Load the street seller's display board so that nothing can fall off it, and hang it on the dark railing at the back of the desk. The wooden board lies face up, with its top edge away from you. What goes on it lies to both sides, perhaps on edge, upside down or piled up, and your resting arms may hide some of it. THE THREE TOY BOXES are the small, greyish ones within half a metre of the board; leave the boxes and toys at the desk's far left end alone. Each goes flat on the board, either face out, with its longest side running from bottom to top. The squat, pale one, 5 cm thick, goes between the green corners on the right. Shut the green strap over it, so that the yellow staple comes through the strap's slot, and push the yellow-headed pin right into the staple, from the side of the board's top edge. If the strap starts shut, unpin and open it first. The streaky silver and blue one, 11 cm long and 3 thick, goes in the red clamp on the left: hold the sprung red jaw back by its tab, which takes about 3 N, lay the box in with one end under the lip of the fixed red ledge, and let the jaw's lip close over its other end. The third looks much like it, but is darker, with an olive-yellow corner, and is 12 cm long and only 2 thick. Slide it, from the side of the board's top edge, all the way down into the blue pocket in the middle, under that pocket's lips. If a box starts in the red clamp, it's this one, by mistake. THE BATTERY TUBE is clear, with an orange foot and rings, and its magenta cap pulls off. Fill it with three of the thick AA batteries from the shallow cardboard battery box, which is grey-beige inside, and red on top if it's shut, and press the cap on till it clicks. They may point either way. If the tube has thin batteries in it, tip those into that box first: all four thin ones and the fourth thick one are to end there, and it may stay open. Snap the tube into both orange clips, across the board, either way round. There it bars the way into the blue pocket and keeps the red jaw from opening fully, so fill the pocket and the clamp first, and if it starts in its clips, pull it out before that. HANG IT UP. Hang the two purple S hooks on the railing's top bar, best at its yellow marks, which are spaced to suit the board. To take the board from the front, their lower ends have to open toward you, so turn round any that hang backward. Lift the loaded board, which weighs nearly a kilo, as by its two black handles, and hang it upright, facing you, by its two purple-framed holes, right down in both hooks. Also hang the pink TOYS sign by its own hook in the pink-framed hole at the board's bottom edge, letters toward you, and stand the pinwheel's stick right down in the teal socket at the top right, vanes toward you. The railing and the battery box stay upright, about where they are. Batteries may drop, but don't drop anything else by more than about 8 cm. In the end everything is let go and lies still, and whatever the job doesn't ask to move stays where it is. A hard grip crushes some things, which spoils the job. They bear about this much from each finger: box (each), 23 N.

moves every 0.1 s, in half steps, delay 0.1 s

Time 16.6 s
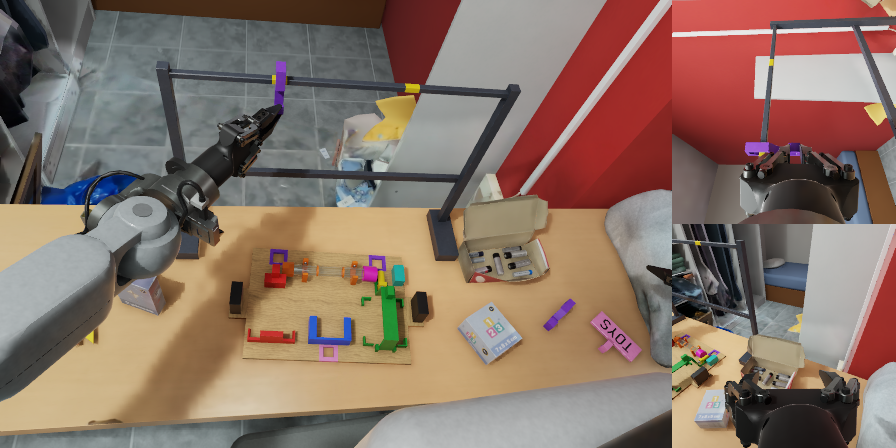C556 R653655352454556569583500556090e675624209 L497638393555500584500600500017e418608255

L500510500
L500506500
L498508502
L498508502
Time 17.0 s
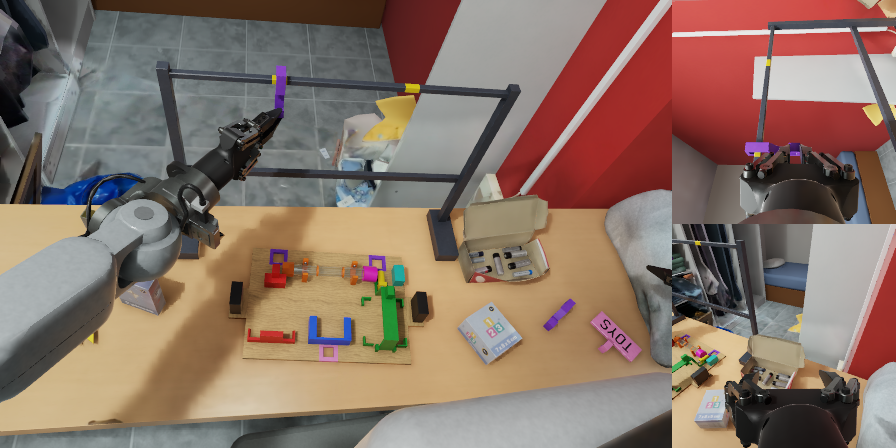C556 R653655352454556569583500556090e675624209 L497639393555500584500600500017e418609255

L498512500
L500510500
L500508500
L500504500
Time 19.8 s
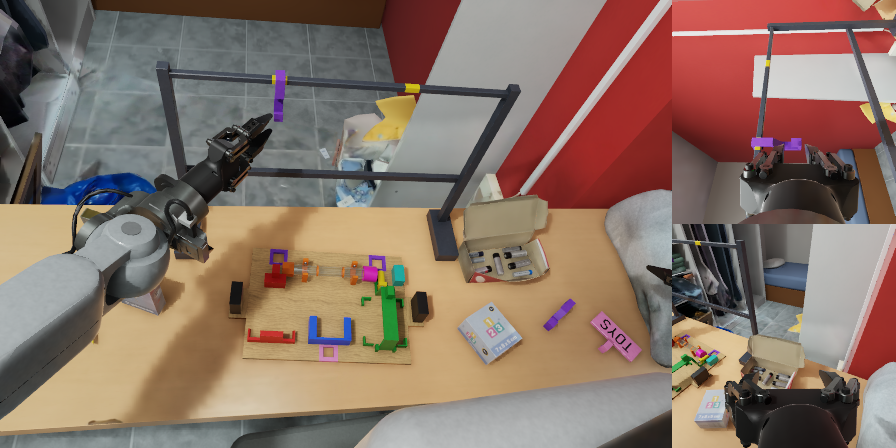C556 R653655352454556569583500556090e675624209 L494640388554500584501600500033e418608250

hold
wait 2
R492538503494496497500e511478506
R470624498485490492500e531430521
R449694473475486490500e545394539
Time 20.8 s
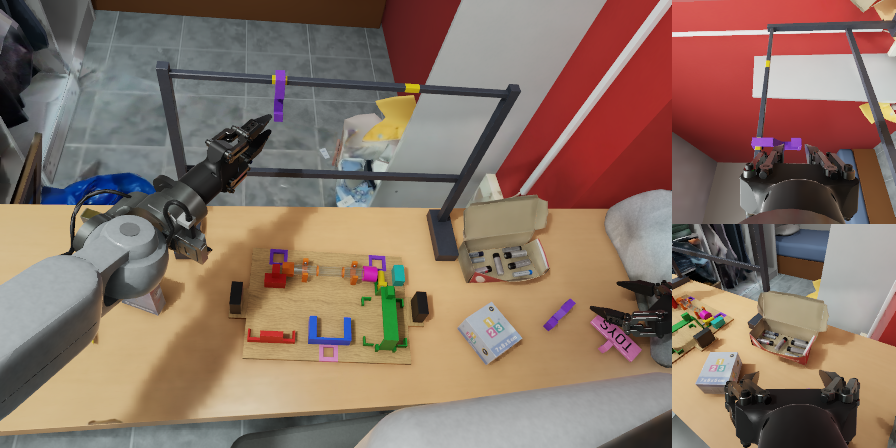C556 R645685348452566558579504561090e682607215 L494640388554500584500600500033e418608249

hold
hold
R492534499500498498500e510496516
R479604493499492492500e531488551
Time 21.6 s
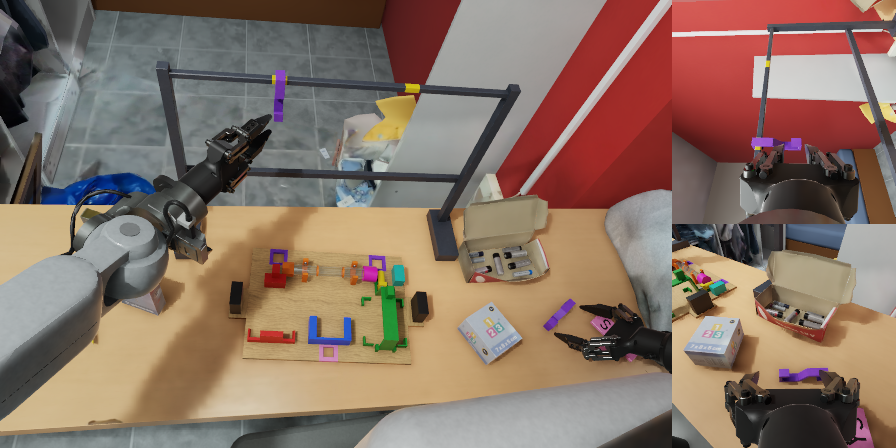C556 R639709345453570554575499566090e689605227 L494640388554500584500600500033e418608249

R502504498
hold
hold
R502504500498500500460
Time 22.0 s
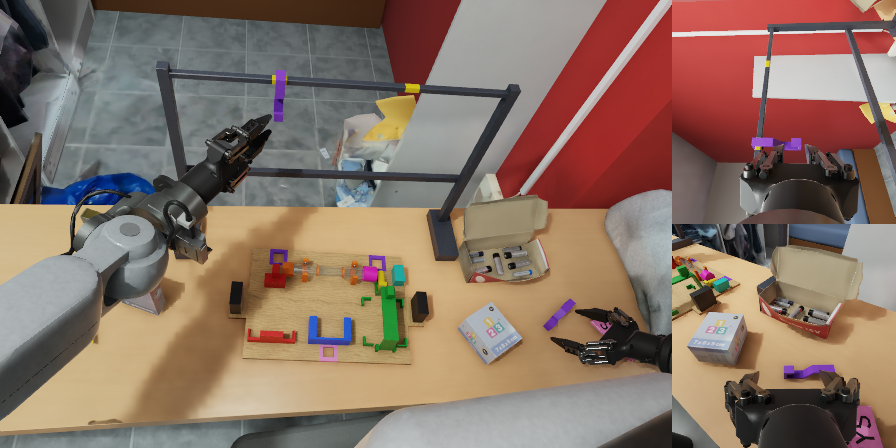C556 R639711344453570553574500567090e690605229 L494640388554500584500600500033e418608249

R500506502498500500460
R497506504500500500460
R497506504500500500471
R497506504500500500483
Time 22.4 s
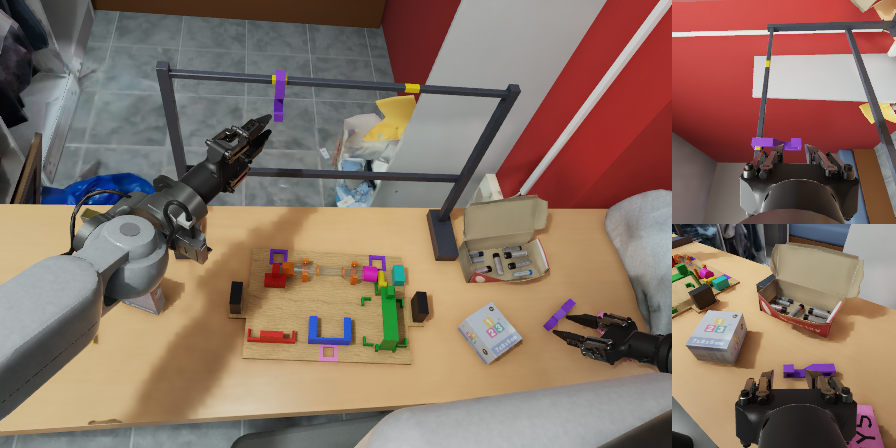C556 R638712344453571553574500567039e690605230 L494640388554500584500600500033e418608249

R497504504500502500493
R495508505
R493510509
R490510511
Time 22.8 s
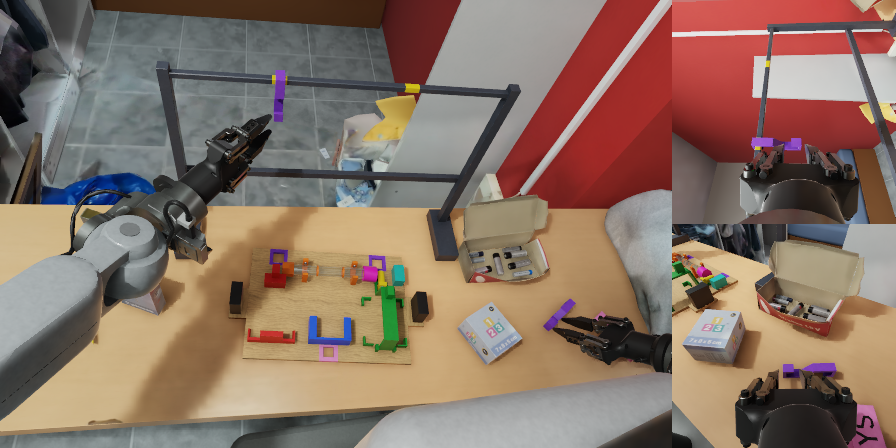C556 R638713345453571553575500566032e691606231 L494640388554500584500600500033e418608249

R490510511
R491510509
R493508507
R495504505500500500481
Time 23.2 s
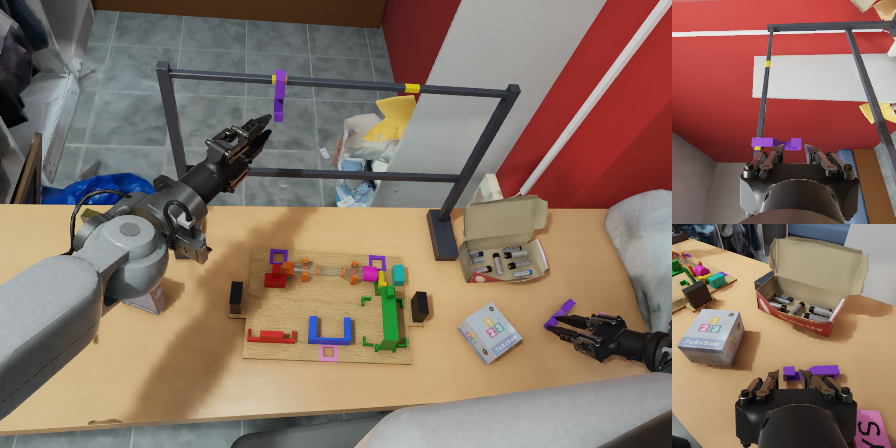C556 R637715346453571553575500566032e692607234 L494640388554500584500600500033e418608249

R497502506500500500481
R499502504500500500482
R500502502500500500491
R500502500500500500492
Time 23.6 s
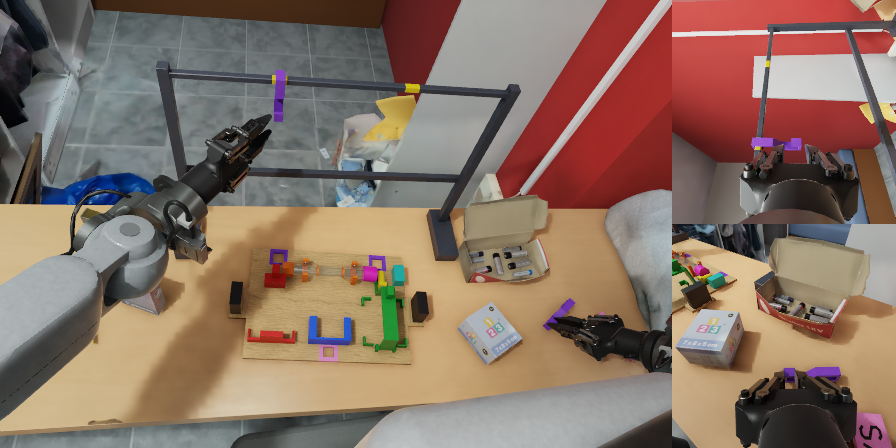C556 R636716347453571553575500567017e692607235 L494640388554500584500600500033e418608249

R500502500500500500492
hold
R502490500
R502480500
R500470502
R500470500
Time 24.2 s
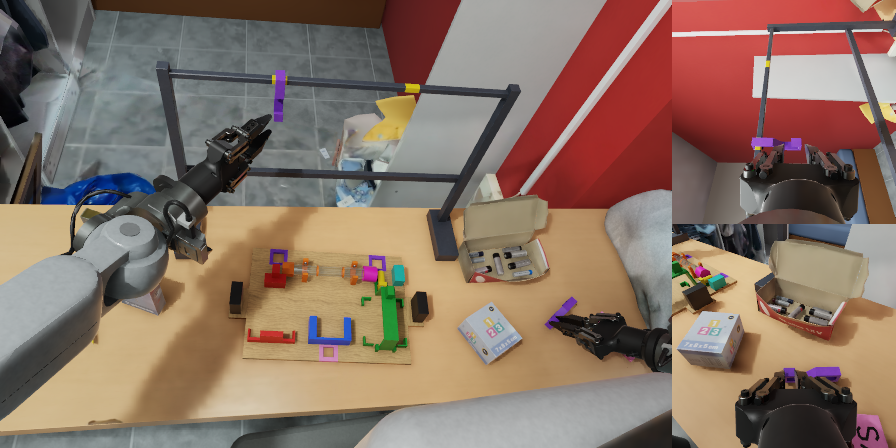C556 R636714347453571553574500567017e692607234 L494640388554500584500600500033e418608249

R500480500
R500492500
hold
hold
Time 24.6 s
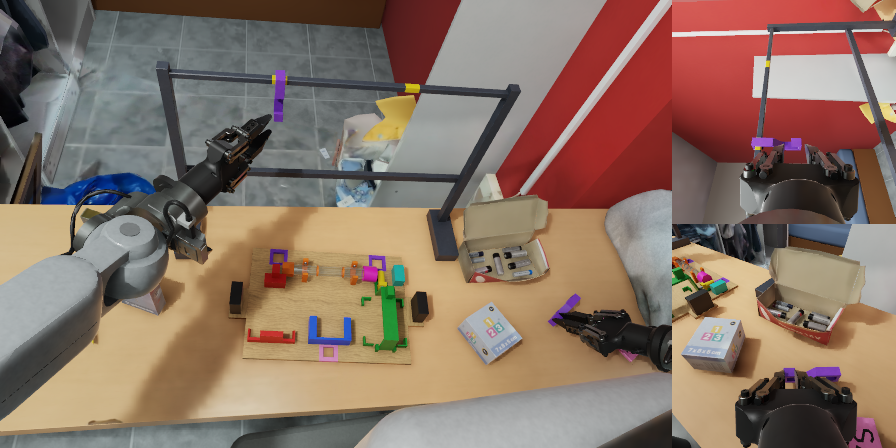C556 R636711347453571553575500567017e691606232 L494640388554500584500600500033e418608249

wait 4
R498492512505498497490e501500504
R494474546518492486490e508500517
R478442588536482473490e515500538
R449402622555472467490e520500559
R412356639569466467490e522502574
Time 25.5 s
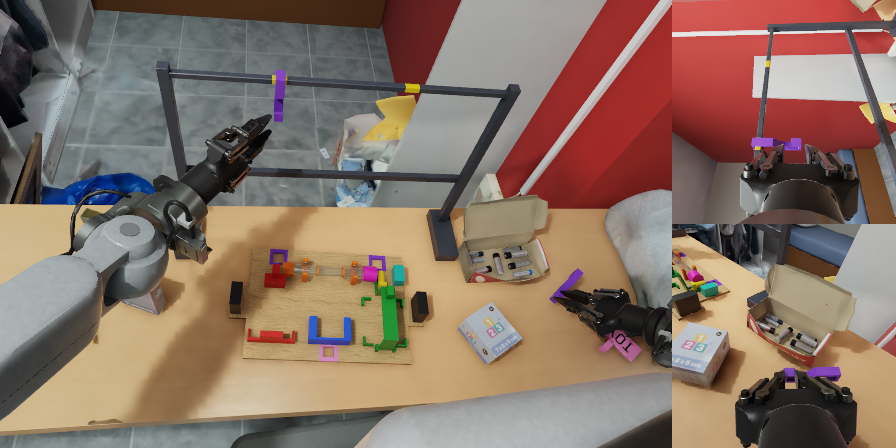C556 R633699364459563566565470570017e693606239 L494640388554500584500600500033e418608249

R377316632579464471490e523502584
R338278607588460478490e520502588
R316262561587458486490e516504589
R313268512581458495490e510504584
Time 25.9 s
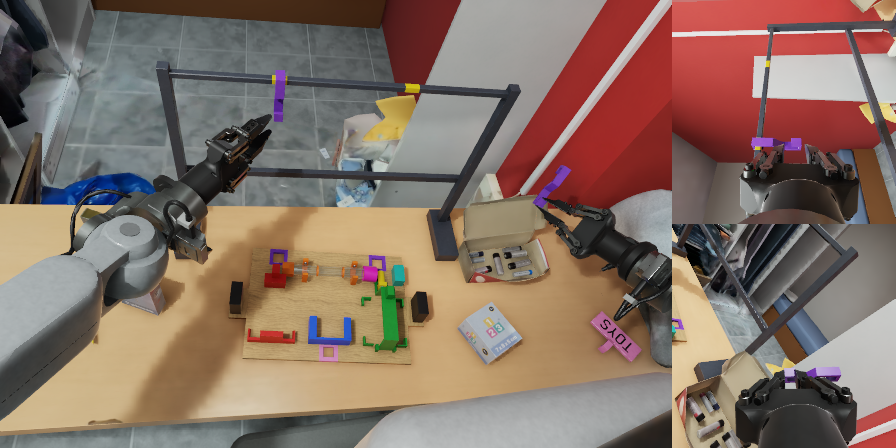C556 R610661385451530582542426552017e697606252 L494640388554500584500600500033e418608249

R332294474570462504490e506502574
R371346458552470505490e502502559
R420408463530480504490e501502536
R466464481512492502490e500500516
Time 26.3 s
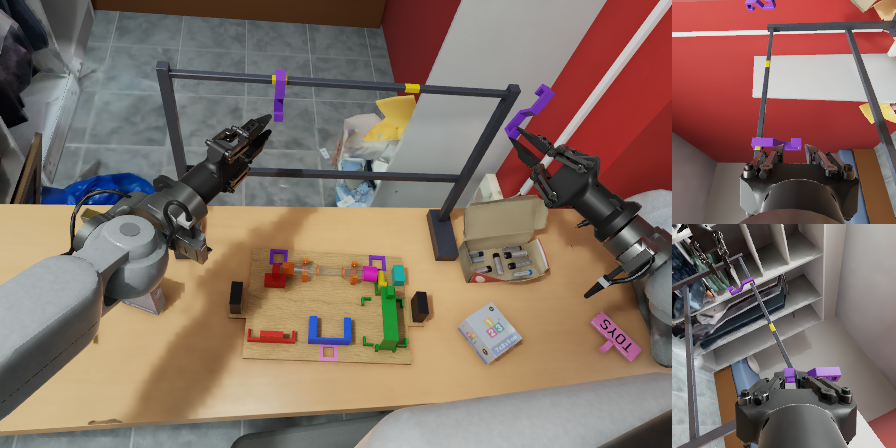C556 R579622380432491572534408521017e698607264 L494640388554500584500600500033e418608249

R492492497
hold
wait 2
R490508503501498496490e500500514
R466526511504496486490e498500546
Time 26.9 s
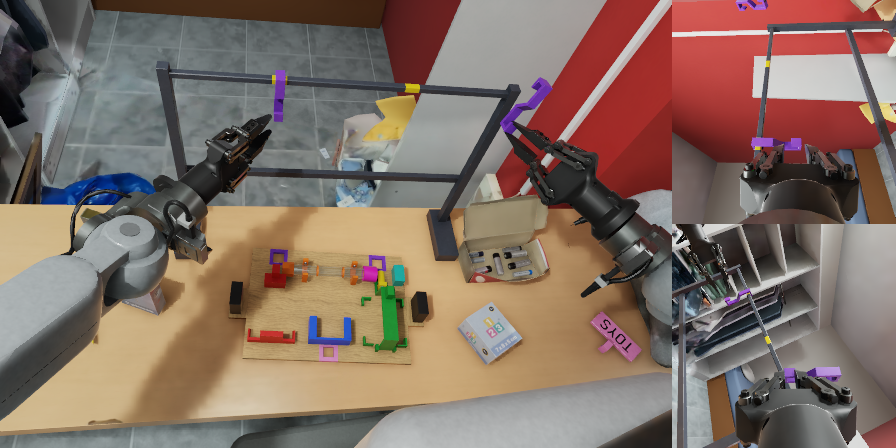C556 R578621380431491572533408520017e698607269 L494640388554500584500600500033e418608249

R438546524510492473490e494504588
R409556528513488467490e483510621
R393556527517488468490e471520637
R382548522520488474490e460530640
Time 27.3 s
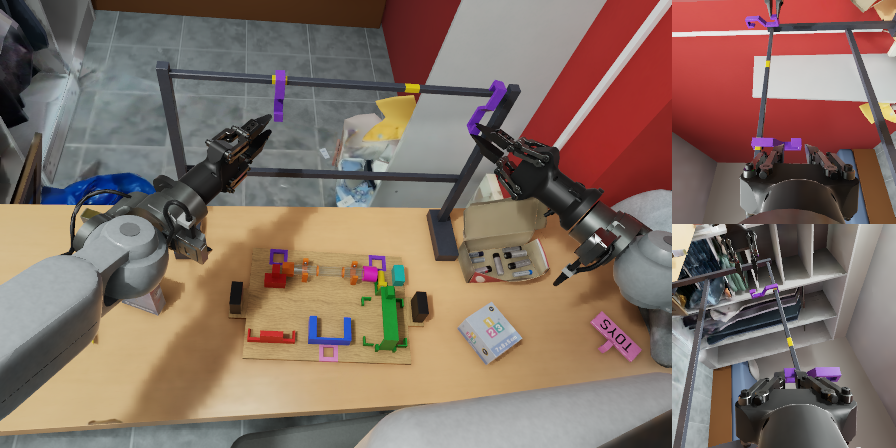C556 R564631386427500569511401511017e694609287 L494640388554500584500600500033e418608249

R385534516519490480490e452536627
R402522509514492488490e454536599
R435510501509494495490e467526560
R470506498e484512526
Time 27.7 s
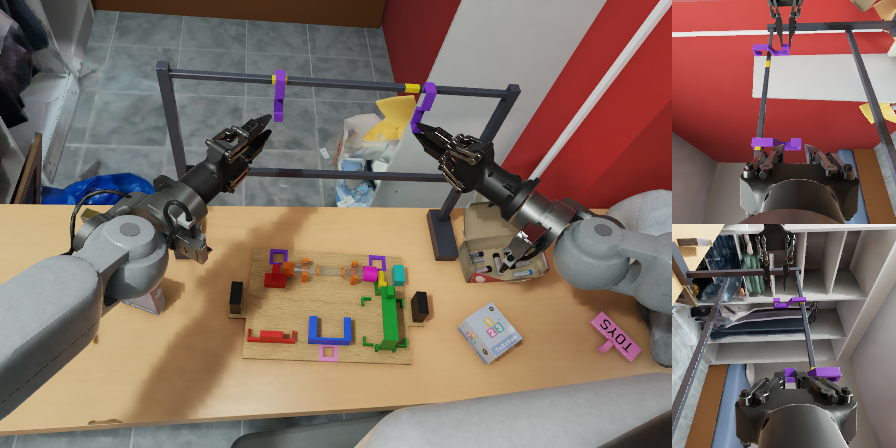C556 R546636389424500565500400500017e688614305 L494640388554500584500600500033e418608249

R492504499
hold
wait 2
R499500508
R496500516
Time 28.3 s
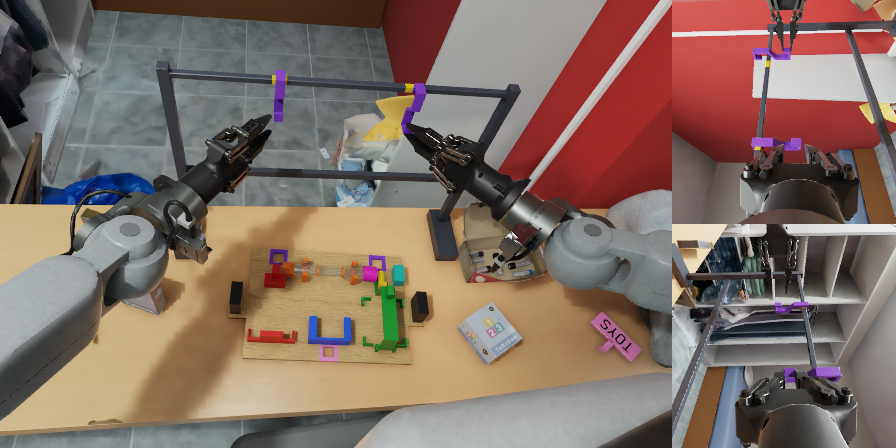C556 R545636389424500565500400500017e686615308 L494640388554500584500600500033e418608249

R497498520
R497496520
R498496514
R498496512
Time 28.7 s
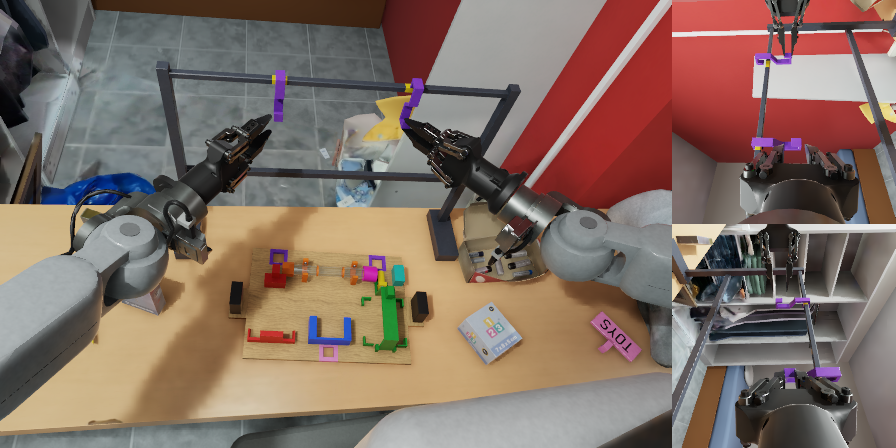C556 R545637392424500565500400500017e685615310 L494640388554500584500600500033e418608249

R498496514
R498496516
R498498514
R498500512
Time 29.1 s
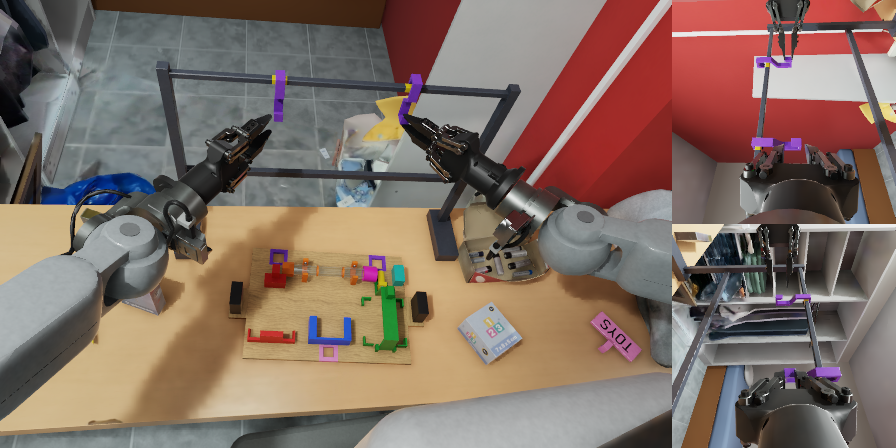C556 R544637395424500565500400500017e685616311 L494640388554500584500600500033e418608249

R499500510
R499498506
R499496504
R500496502
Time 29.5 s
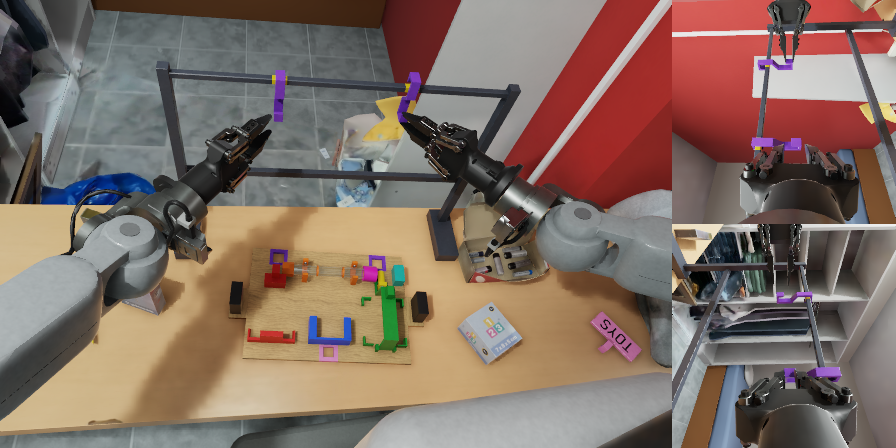C556 R544637396424500565500400500017e684616312 L494640388554500584500600500033e418608249

R500500502
R500504502
R500508500
R498512498
R498510498
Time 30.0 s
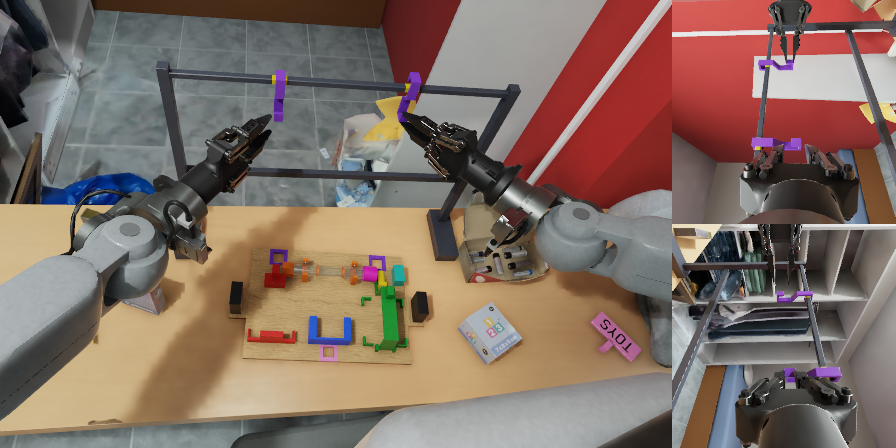C556 R544638396424499565500400500017e684616312 L494640388554500584500600500033e418608249

R500510500
R500510500
R500512500
R500512500
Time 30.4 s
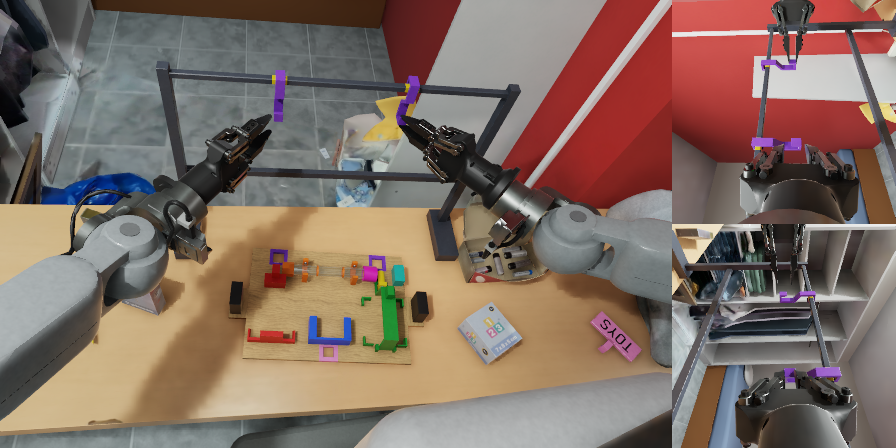C556 R544640396424499565500400500017e684617312 L494640388554500584500600500033e418608249

R500508500
R500504500
hold
hold
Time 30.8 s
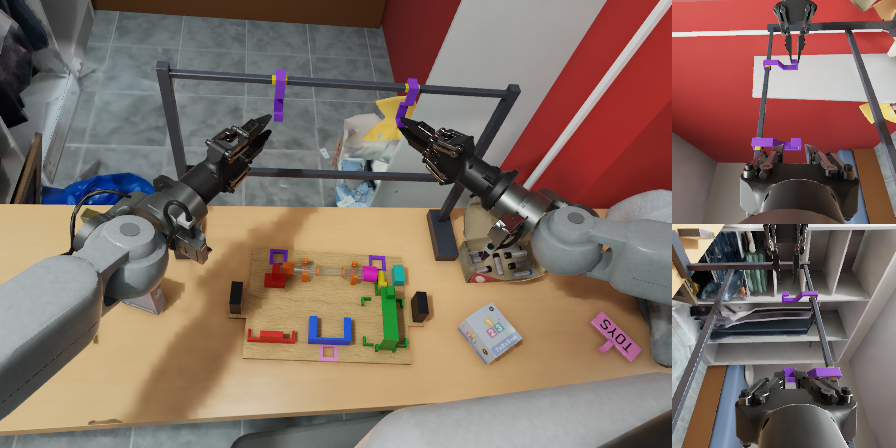C556 R544640396424500565500400500017e684617312 L494640388554500584500600500033e418608249

hold
R500502500498500498514
R500502500498500498509
R500500500500500500506
hold
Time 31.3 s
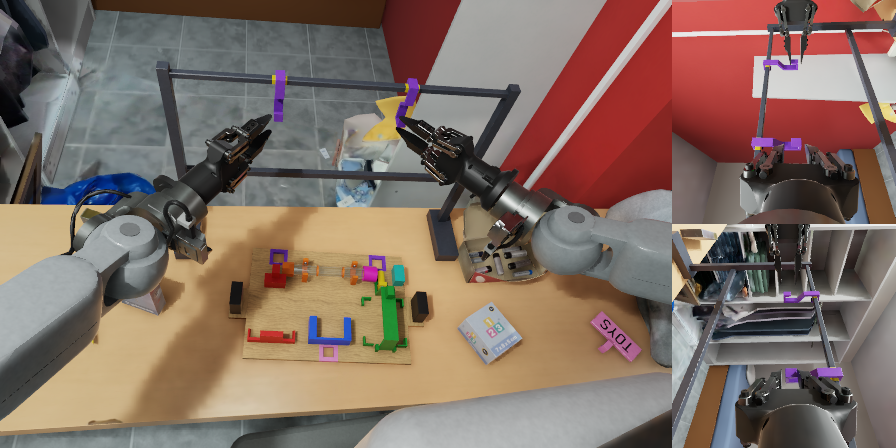C556 R544641396424500565500400500025e684617312 L494640388554500584500600500033e418608249

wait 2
R505502497
R507500493
R509500491
R509500491
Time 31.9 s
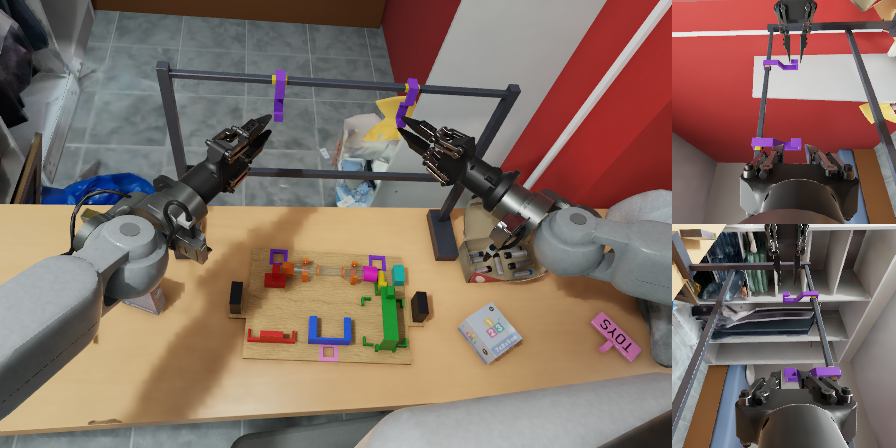C556 R545641396424500565500400500025e684616311 L494640388554500584500600500033e418608249

R509500493
R507500493
R505500495
R505500493500500500510
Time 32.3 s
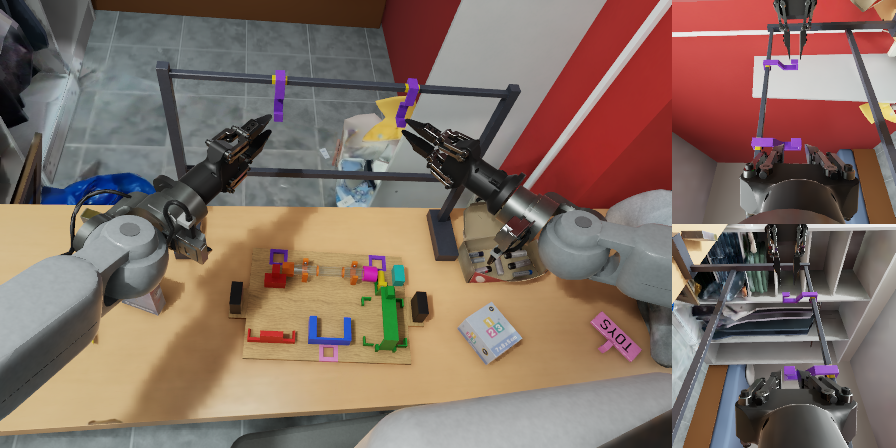C556 R546641394424500565500400500025e685616310 L494640388554500584500600500033e418608249

R507498493500500500510
R507498493500500500507
R509496493
R507496493
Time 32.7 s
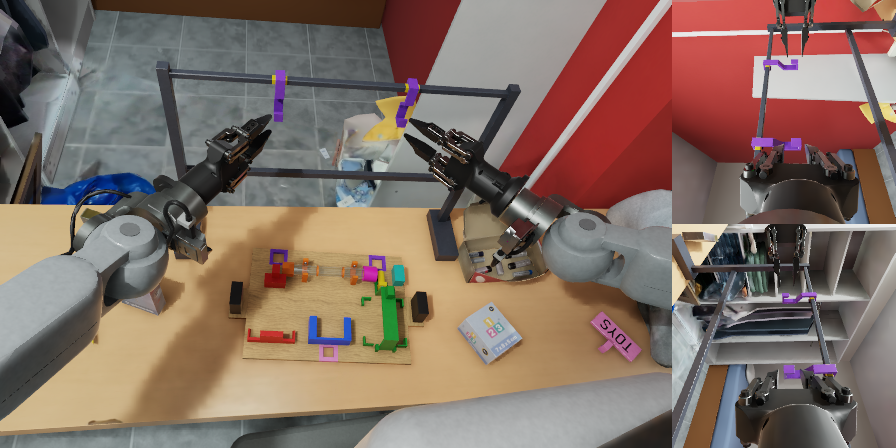C556 R548640393424500565500400500034e686615308 L494640388554500584500600500033e418608249

R509496493
R507496493
R505498497
hold
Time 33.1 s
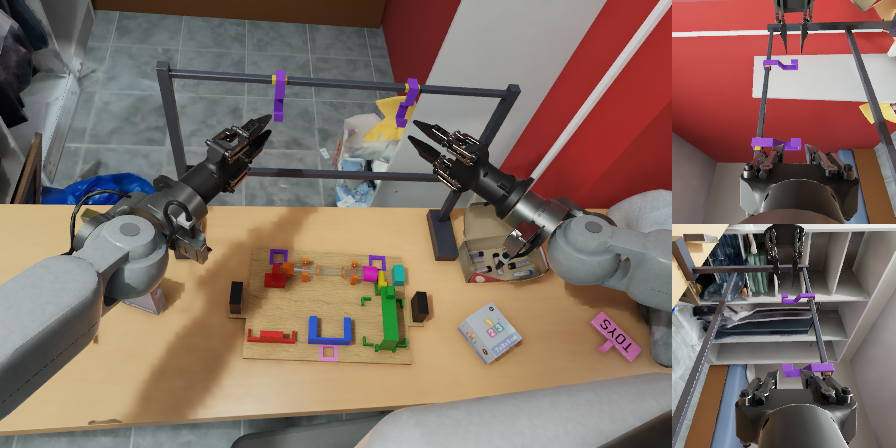C556 R549640392424500565500400500034e687615306 L494640388554500584500600500033e418608249

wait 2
R500506498496500499500e500498500
R497532495480500497500e500494502
R492562487464502495500e497490506
R488580468453500491500e497486510
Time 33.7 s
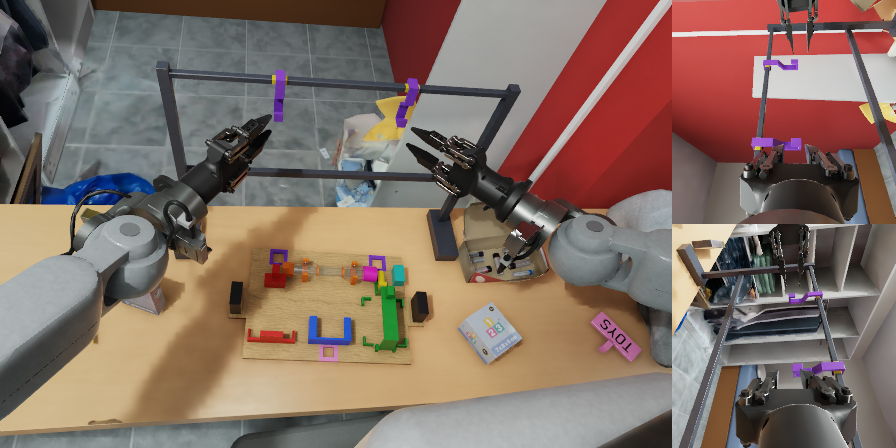C556 R549648391425512565498401515034e687614307 L494640388554500584500600500033e418608249

R482594443445498488500e494482511
R482588427445496488500e494482513
R482578415447492491500e494482511
R486556425459494492500e497484510
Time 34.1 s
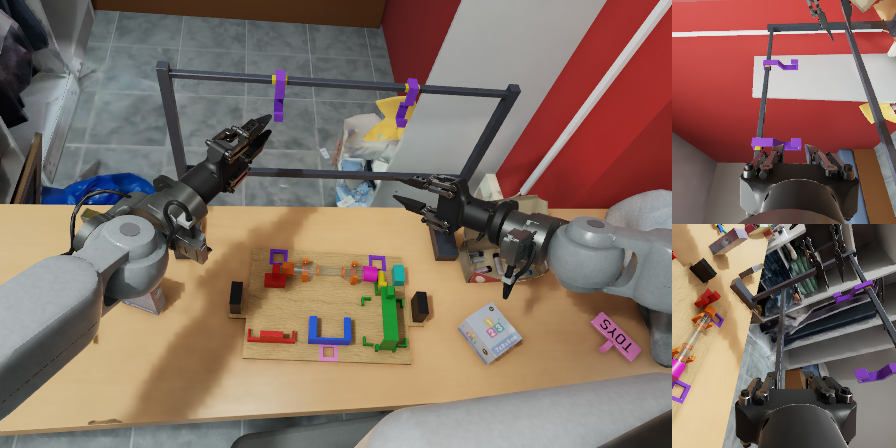C556 R547666379426540554490414550034e687611308 L494640388554500584500600500033e418608249

R491530450477496495500e497490508
R493508477490496499500e497496504
R497500495
hold
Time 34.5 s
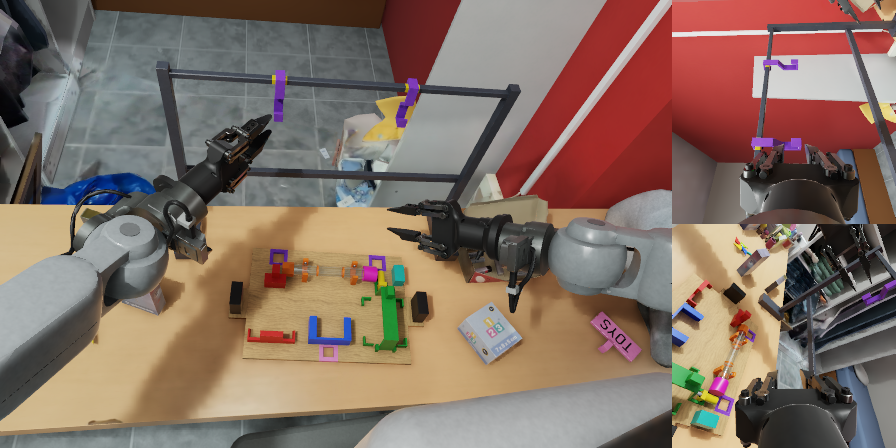C556 R545673370426551544486424563034e686609309 L494640388554500584500600500033e418608249

R499498504
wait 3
R496504499498500498500e495500507
R489522494490500497500e487498522
R479542489480498495500e474492543
R473566480471498490500e459488561
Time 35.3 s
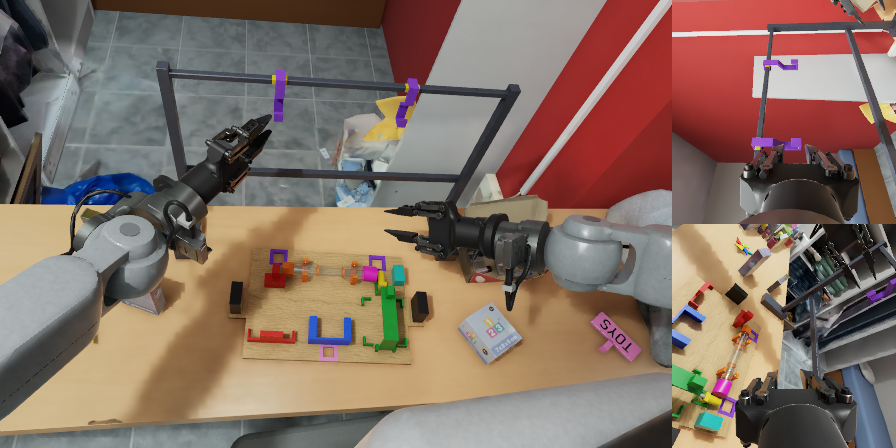C556 R544677370427555540484429569034e683608314 L494640388554500584500600500033e418608249

R467576473466496483500e443482577
R463582464460494480500e430472585
R467580461459496476500e417464587
R476578458461498472500e407456584
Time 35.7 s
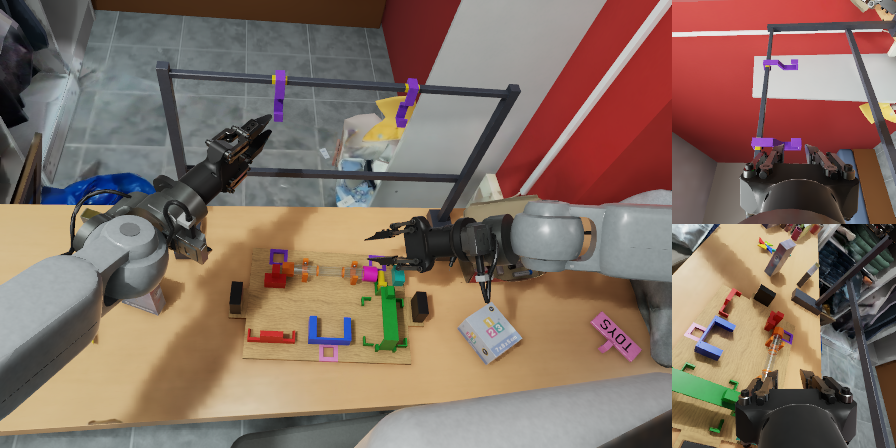C556 R539692364434571523477452585034e673604326 L494640388554500584500600500033e418608249

R482566457464498471500e401450575
R491556462466498469500e398446565
R494542471472502472500e400444553
R499532478477504475500e408446540
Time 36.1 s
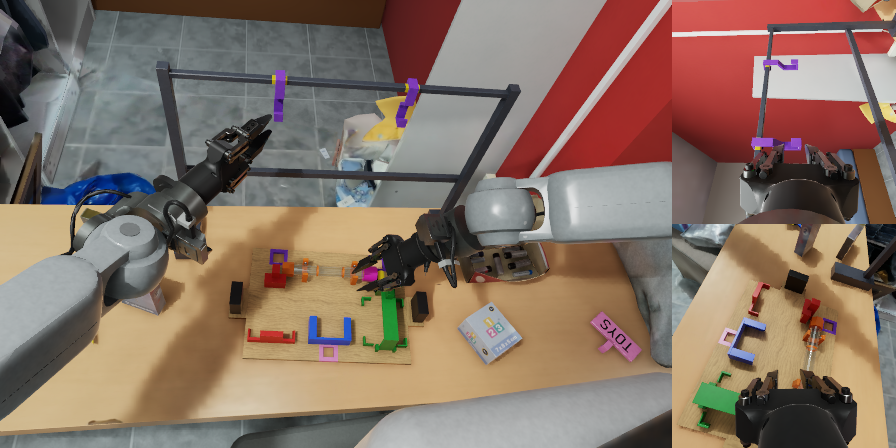C556 R536705355450587500471483594034e654595340 L494640388554500584500600500033e418608249

R502522482483502477500e421454527
R503512490488502482500e439466518
R503506496493500489500e462478509
R502504500e483492504
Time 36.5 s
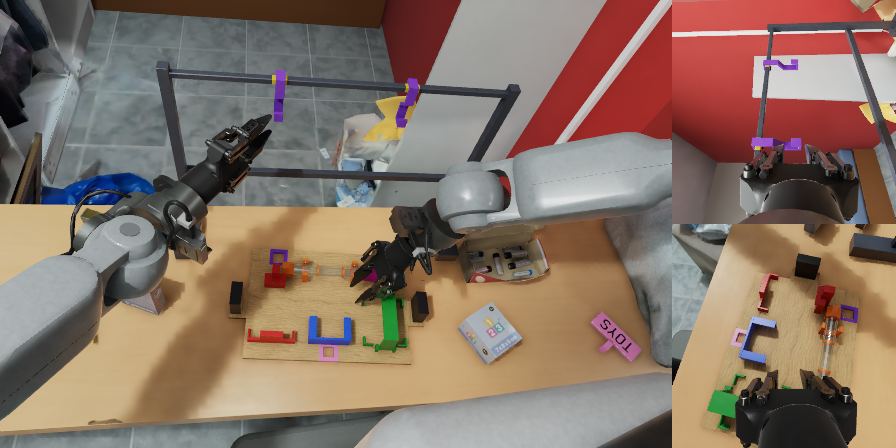C556 R536709351463592490472500596034e640587345 L494640388554500584500600500033e418608249

R502504502
hold
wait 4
L502510500492498499500e500500500
L508538499475492492500e500498502
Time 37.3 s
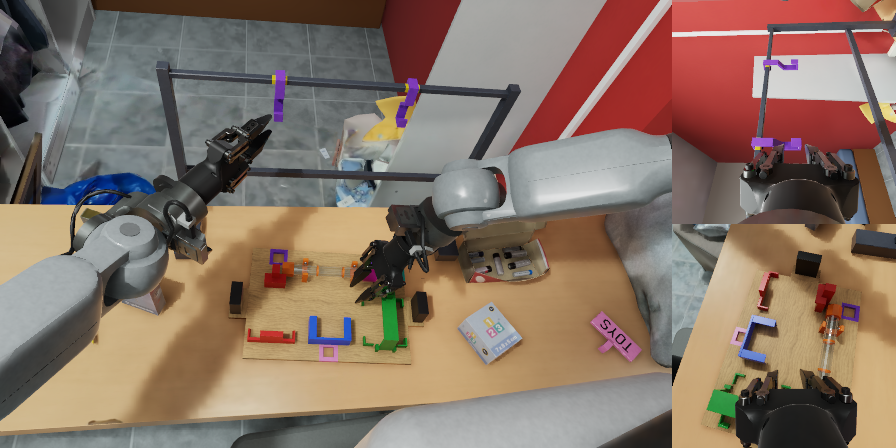C556 R536709351463593490472500596034e639586346 L494641388554501584500600498033e418607249

L522566489453486487500e499498504
L543590464439490485500e499496506
L558580446443496486500e501496506
L547556454461500491500e499498506
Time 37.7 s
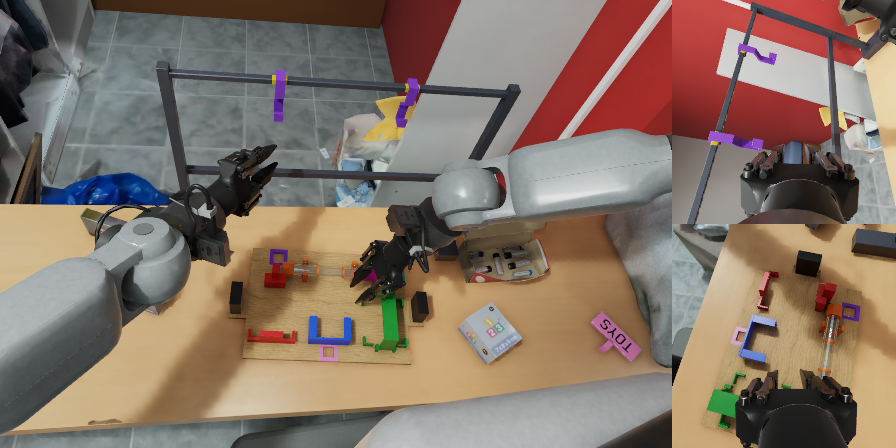C556 R536709351464593490472500596034e639586346 L499659382547531582512590459033e418607249

L527520478484502496500e499500504
L506500497
hold
hold
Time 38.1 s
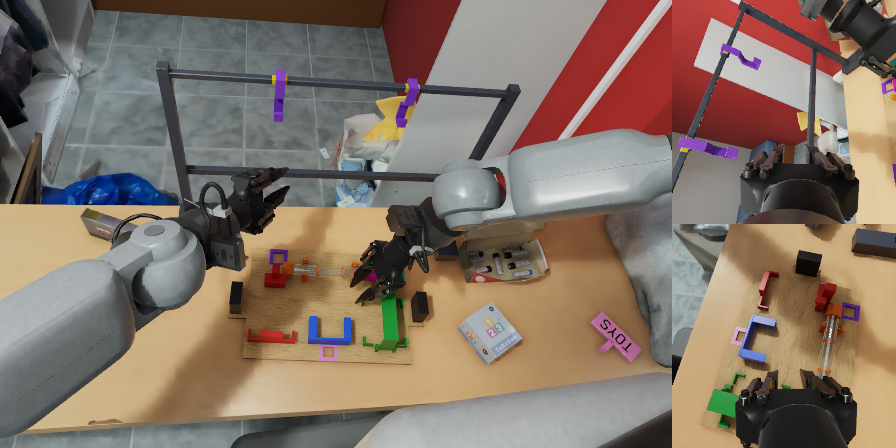C556 R536709351464593490472500596034e639586346 L502662379548536580514587453033e418607252

hold
L504512503496500499500e500500512
L511548508482500501500e502496541
L518594513461502505500e507490578
L525620510448504509500e515484609
L528630502440504512500e529478627
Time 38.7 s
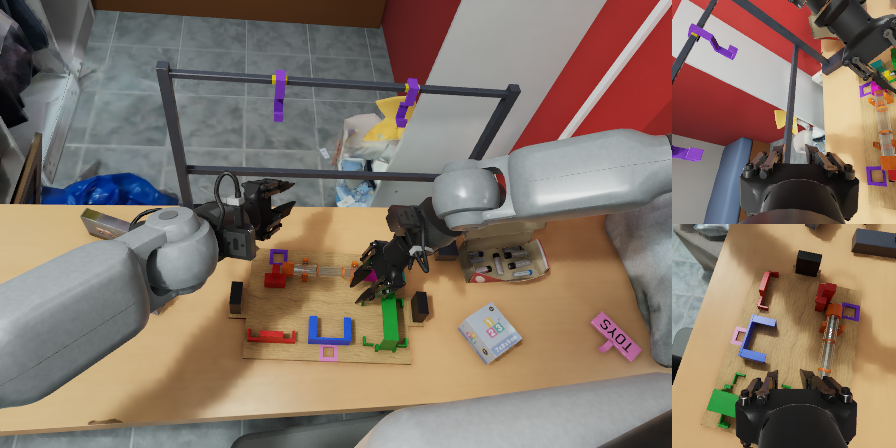C556 R536709351464593490472500596034e639586346 L507679380549556567511572431033e421605265

L534626485432504513500e543472639
L536608473431504517500e557466639
L535580465435502517500e569462631
L534552460441502516500e575462613
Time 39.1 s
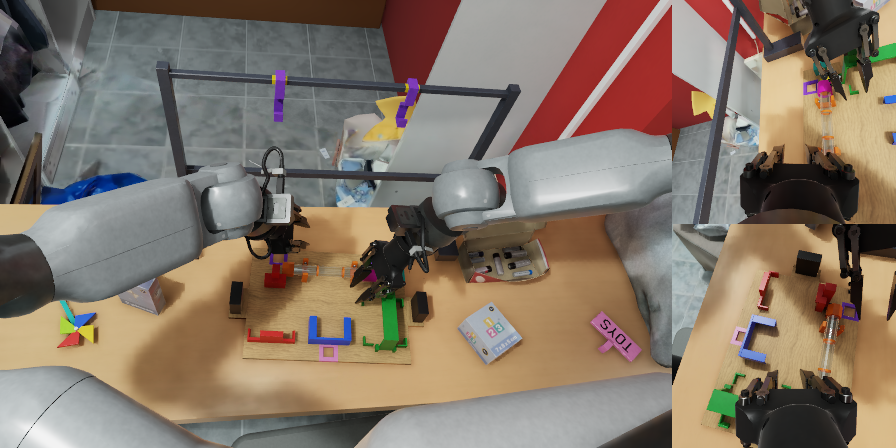C556 R536709351464593490472500596034e639586346 L517703371544586527503528404033e431599291

L529528466452502513500e572466593
L523512477464500511500e559472567
L512504489479498507500e539482540
L502500500494498503500e514492514
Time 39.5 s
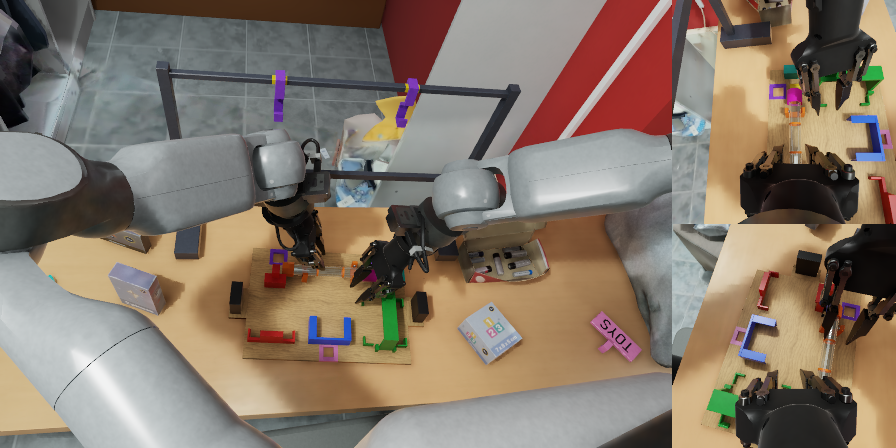C556 R536709351464593490472500596034e639586346 L523706365538592502501502400033e442594306

L494502503
L496500501
L496500501
L496500501
L496500501
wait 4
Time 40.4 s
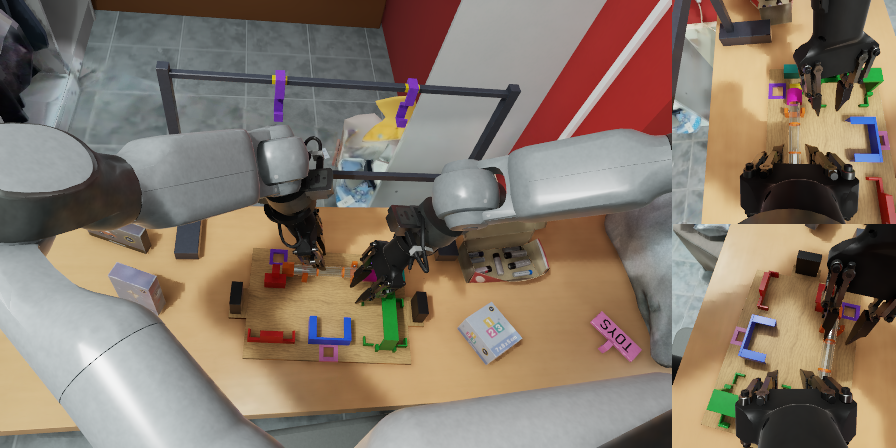C556 R536709351464593490472500596034e638586346 L522706365537593501502500400033e443593308

R498508498 L504510501
R496516497 L508518501
R494520497e475490507 L510524499
R494520497e469484506 L510524499
R496518501 L510524499
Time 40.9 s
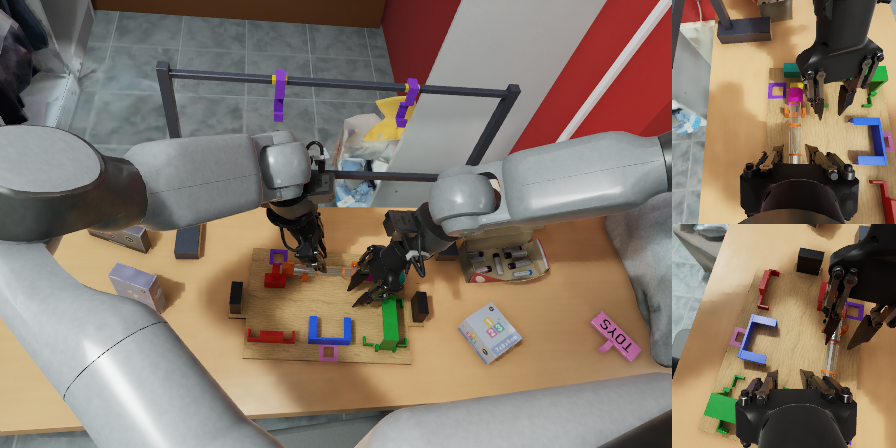C556 R536713350463592489472500596034e636586347 L524710365537593501502500400033e444595309

R494516501 L510524499
R494518499 L512524500e516504514
R496518497e477494505 L512524500e516502516
R498514498e475488503 L510522499
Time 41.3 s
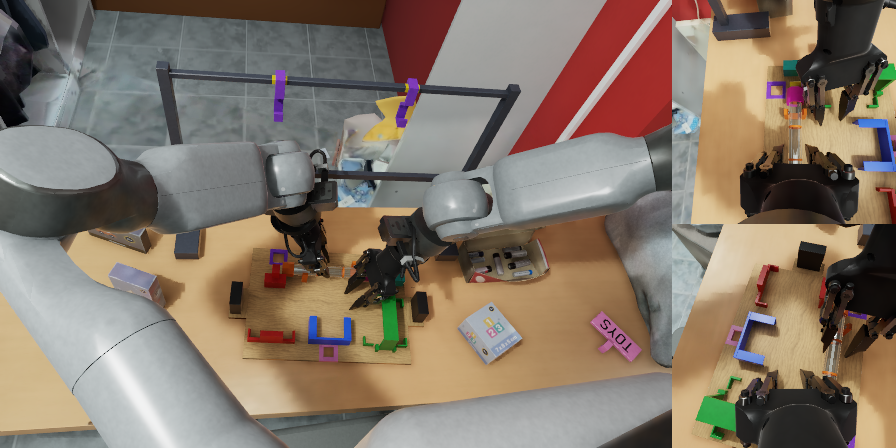C556 R534717350463592489473500596034e632586348 L526715365537593501502500400033e446597311

R502510502 L510522499
R499504504 L508514499498500500475
R502504502 L504506499498500500475
R502504502 L504500501500502500484
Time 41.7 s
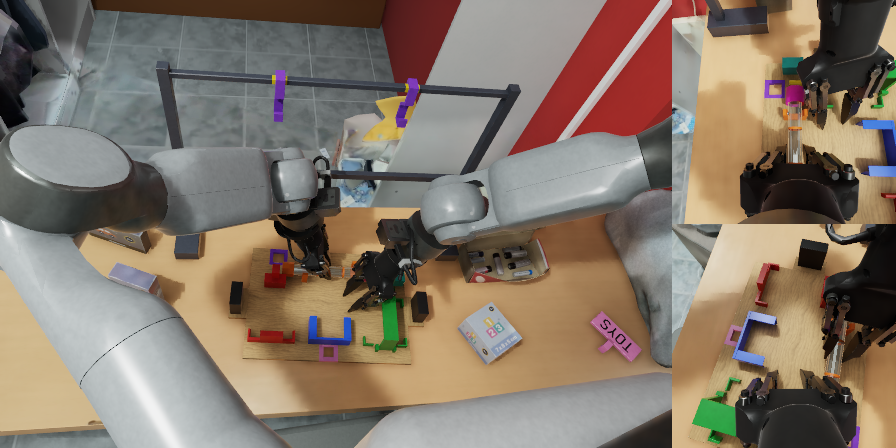C556 R534717350463592489472500596034e630585348 L526717365537593500502500400021e448598313

R502504500 L504500501500502500489
R502504500 L504500501500500500489
R502504500 L502500500500500498489
R502504500 L502494500
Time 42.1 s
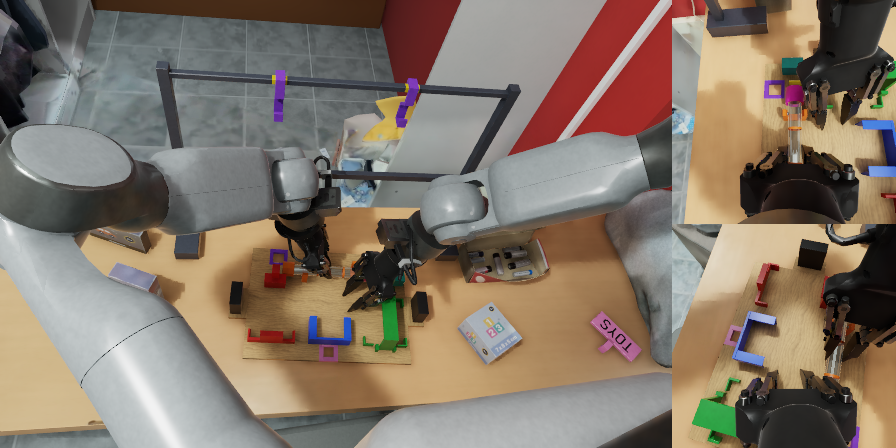C556 R534717350463592489472500596034e630585348 L527717365537593500501500400021e448597313

R502504500 L500488500
R502504500 L500484500
R502504500e488488500 L502482502
R502504500e486486500 L502480502
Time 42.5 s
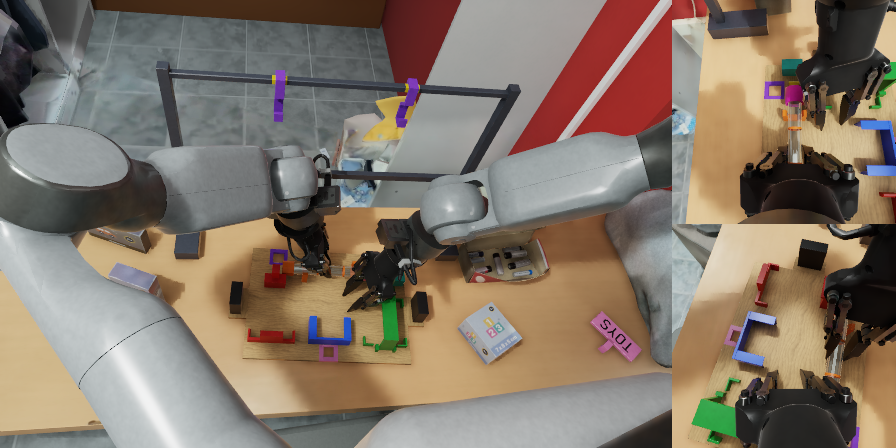C556 R534717350463592490472500596034e630585348 L526716364537593500501500400021e447597313

R504504501 L504478503
R506494501 L504472501
R506486501 L504468503e503472496
R506478501 L502466500e503470496
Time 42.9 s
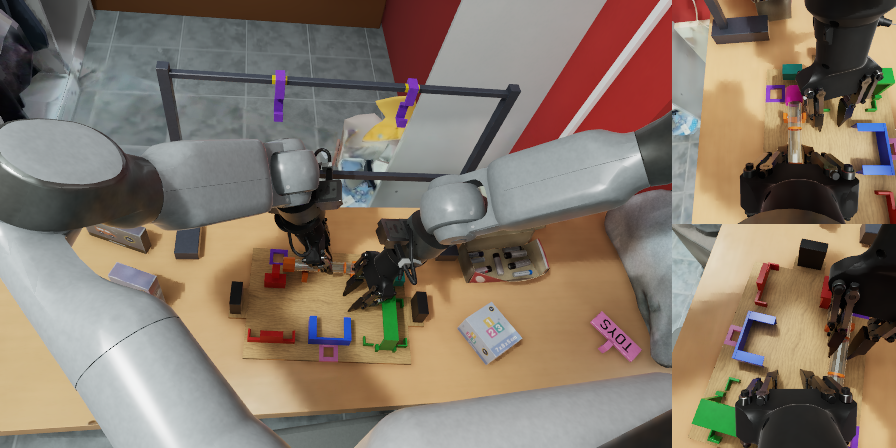C556 R535717350464593489472500596034e629582348 L527711365537593500502499400021e447594312

R503474505 L500468500
R501478504e499476492 L503482496
R501484504e497478494 L500494498
R504488503
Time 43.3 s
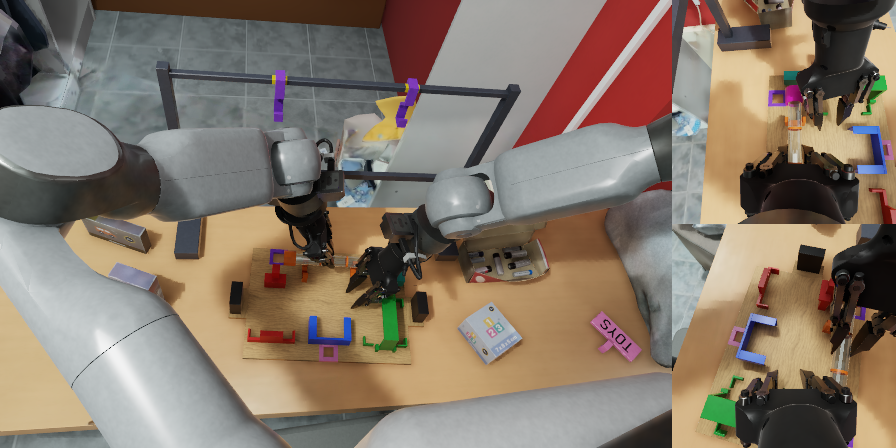C556 R535713350464593489472500596034e629580347 L527707365537593501501500400021e447590311

R502488500
R500488500
R500492502 Le506490503
R500496502 Le506490503
